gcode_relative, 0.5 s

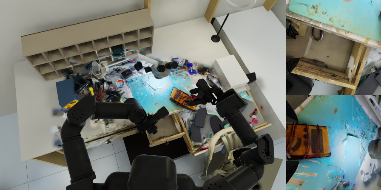R 558 -243 77, 28 58 -77, 87 -50 -6, 73. L 361 -29 49, 15 -21 -97, -81 -59 1, 31. Camera 49 40 1222, 41 0 -91, 3 -100 2

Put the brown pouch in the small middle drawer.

T1 G91 G1 X0.4 Y0.0 Z-0.2 A0.0 B0.0 C0.0 S72.3
T2 G91 G1 X4.6 Y-10.9 Z-26.6 A-0.1 B-0.2 C-3.1 S0.0
